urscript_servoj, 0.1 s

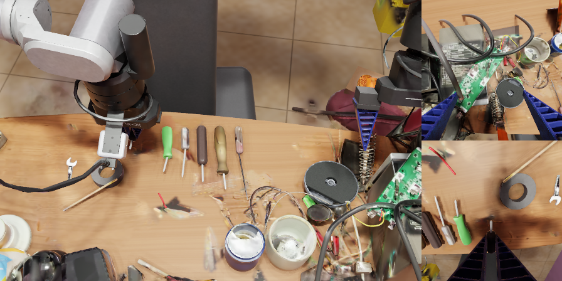R joints -44 -38 68 -110 -46 85 -5, 216 -101 64, 0 0 -100, -13 -99 0, 14. L joints 7 29 17 -130 38 86 92, 337 336 197, 53 -8 -84, -15 -99 0, 103. Camera 650 36 753, -52 2 -86, 3 100 0
servoj([-0.7601, -0.6595, 1.1861, -1.9168, -0.8099, 1.4869, -0.0906]) # right
rq_move(219) # right
servoj([0.1175, 0.5115, 0.2998, -2.2740, 0.6576, 1.4972, 1.6065]) # left
rq_move(0) # left

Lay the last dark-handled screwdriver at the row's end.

servoj([-0.7713, -0.6072, 1.2362, -1.9059, -0.7712, 1.4902, -0.1160]) # right
rq_move(255) # right
